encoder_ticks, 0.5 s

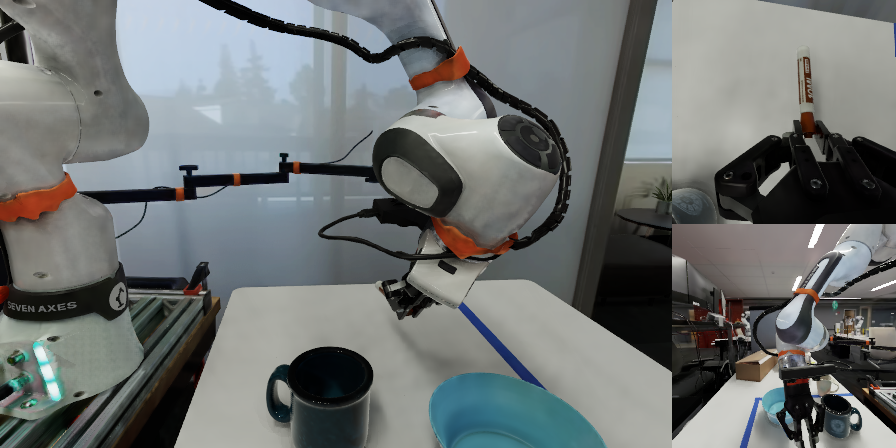R joints -18 20 17 -133 40 133 38, 460 102 90, -17 57 -80, 96 29 0, 18. Camera 339 -433 376, 0 97 -26, 100 1 2
1840,2275,2243,538,2501,3558,2486,18

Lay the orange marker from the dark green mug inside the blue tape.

1854,2388,2244,585,2522,3620,2460,0
